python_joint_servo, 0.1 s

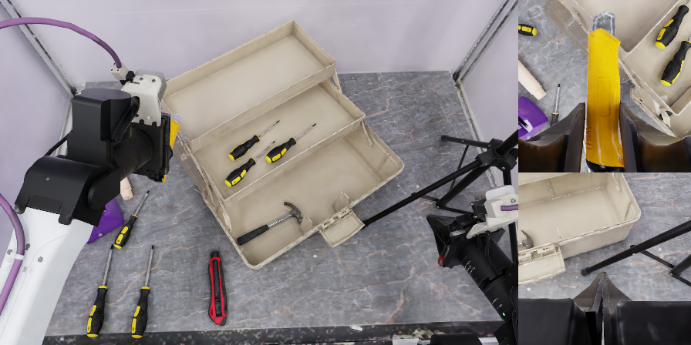R joints 0 28 40 -31 -12 -4, 229 -265 246, 92 22 -31, 23 -97 0, 0. L joints -16 81 90 -50 -2 -1, 361 210 291, 73 -17 -66, -23 -97 -1, 28. Camera 28 37 842, 45 0 -89, -3 -100 -1
right.servo_j([0.004, 0.484, 0.706, -0.542, -0.212, -0.066])
right.gripper.move(0.000)
left.servo_j([-0.280, 1.413, 1.565, -0.866, -0.043, -0.014])
left.gripper.move(0.028)

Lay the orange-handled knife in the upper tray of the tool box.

left.servo_j([-0.301, 1.551, 1.708, -0.800, -0.076, -0.034])
left.gripper.move(0.000)
